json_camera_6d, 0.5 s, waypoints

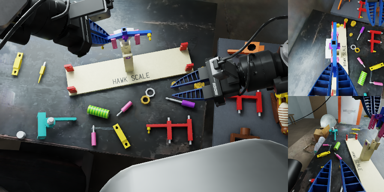R 84 -13 757, -94 22 25, -14 -94 31, 19. L -96 -140 732, 59 11 80, 20 94 -28, 8. Camera 869, 0 -29 -96
{"right": {"position": [0.084, -0.013, 0.757], "rotation": [-0.304, -0.259, -0.917, -0.139, -0.940, 0.312], "gripper": 0.019}, "left": {"position": [-0.096, -0.140, 0.732], "rotation": [0.781, -0.320, -0.536, 0.195, 0.941, -0.277], "gripper": 0.008}}

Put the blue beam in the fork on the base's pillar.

{"right": {"position": [0.084, -0.013, 0.757], "rotation": [-0.304, -0.259, -0.917, -0.140, -0.940, 0.312], "gripper": 0.019}, "left": {"position": [-0.095, -0.132, 0.761], "rotation": [0.781, -0.322, -0.535, 0.196, 0.940, -0.279], "gripper": 0.000}}
